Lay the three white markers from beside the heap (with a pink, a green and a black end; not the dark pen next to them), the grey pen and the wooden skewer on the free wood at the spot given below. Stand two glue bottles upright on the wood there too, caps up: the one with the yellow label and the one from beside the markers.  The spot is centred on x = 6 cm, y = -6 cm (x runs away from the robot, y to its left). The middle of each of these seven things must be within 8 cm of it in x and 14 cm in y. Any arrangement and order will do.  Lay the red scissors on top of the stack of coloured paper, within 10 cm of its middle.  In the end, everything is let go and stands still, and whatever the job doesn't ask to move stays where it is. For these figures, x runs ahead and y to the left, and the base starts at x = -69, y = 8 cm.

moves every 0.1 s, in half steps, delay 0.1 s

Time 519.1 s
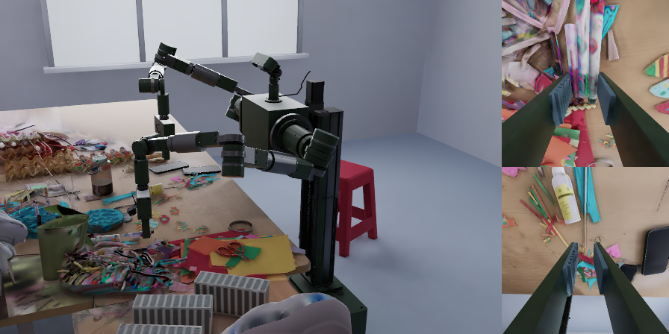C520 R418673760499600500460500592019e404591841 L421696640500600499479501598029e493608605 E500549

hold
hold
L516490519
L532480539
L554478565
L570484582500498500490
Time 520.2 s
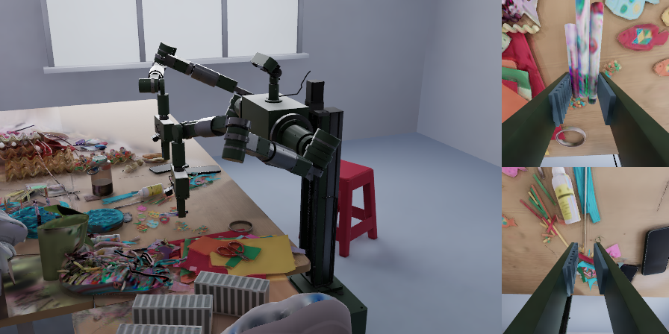C520 R418673760499600500460500592019e404591841 L449692673500600500474501597029e495597610 E500549

L579506597500498500490
L578510594e474458563
L582514596e472456575
L580520595499500502490
L580524595
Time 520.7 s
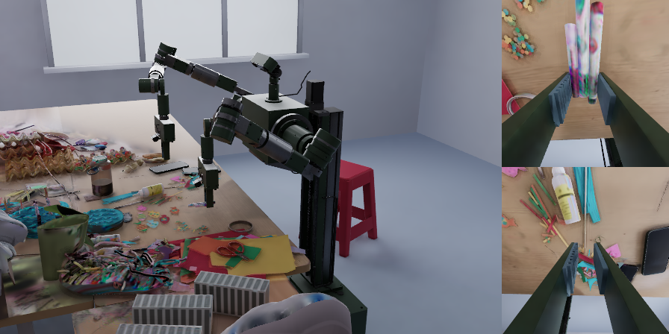C520 R418673760499600500460500592019e404591841 L471696699500600500472500596029e488588626 E500549

L571534585500500500490
L561542572
L540540546
L518536520
L508520507498500499515
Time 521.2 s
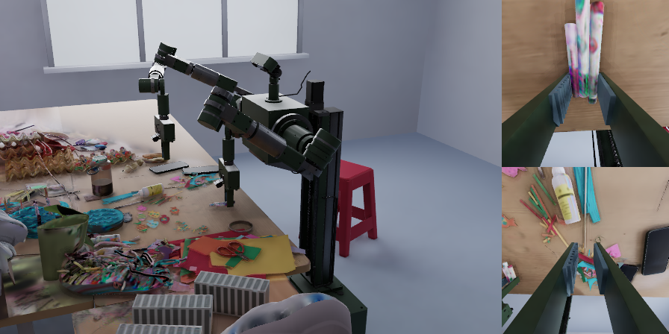C520 R418673760499600500460500592019e404591841 L484705715500600500472500596032e480586644 E500549

L504506502498500499515
L500500500500500500507
hold
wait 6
R499532497 L489472489
R495562496 L480444481
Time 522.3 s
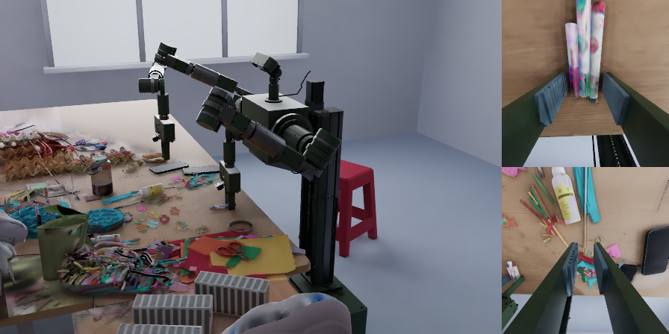C520 R418677760499600500461500592019e403594840 L483702714500600499472501596043e482587641 E500549

R495596496 L448436453500500496500
R496616494501502498500 L420438427497500492500
R497596497 L407450415497498490500
R497570497 L402462411498498488500
R499534497 L402474406496498488500
